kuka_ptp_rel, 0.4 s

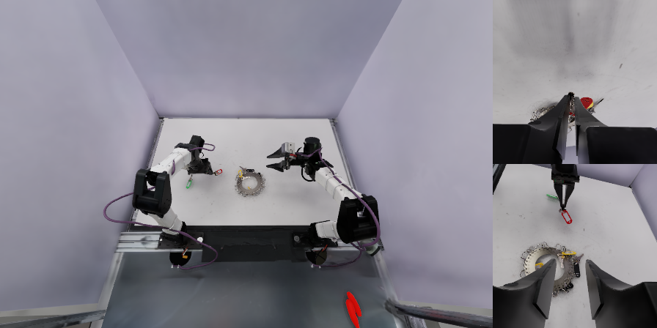R joints 10 78 48 3 -72 -40, 294 -95 226, 11 99 -13, 96 -7 25, 39. L joints -12 96 67 -52 2 -100, 318 196 82, 14 -6 -99, 99 -4 14, 9. Camera -165 8 956, 52 0 -85, -1 -100 0

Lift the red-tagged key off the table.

R: GRIP(39.9)
L: PTP_REL {A1 -0.80, A2 -10.75, A3 -13.13, A4 19.84, A5 13.76, A6 17.95}
L: GRIP(0.0)
